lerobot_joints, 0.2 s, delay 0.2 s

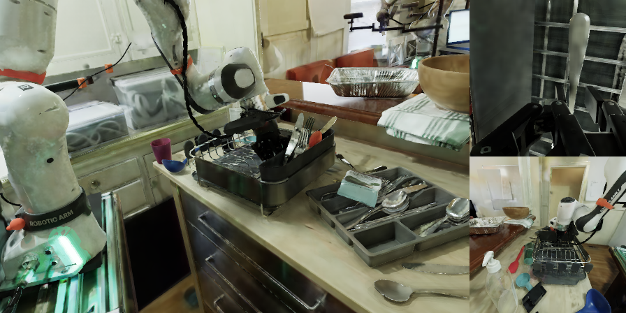R joints 32 24 -27 -131 -23 157 2, 560 10 74, 15 -31 -94, -42 84 -34, 24. Camera 182 -657 484, 31 85 -43, 92 -39 -10
{"j1.pos": 32.0, "j2.pos": 24.0, "j3.pos": -26.6, "j4.pos": -130.6, "j5.pos": -22.7, "j6.pos": 157.2, "j7.pos": 1.8, "grip.pos": 29}

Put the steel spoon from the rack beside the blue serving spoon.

{"j1.pos": 31.4, "j2.pos": 26.3, "j3.pos": -26.1, "j4.pos": -128.9, "j5.pos": -21.1, "j6.pos": 157.9, "j7.pos": 1.1, "grip.pos": 28}
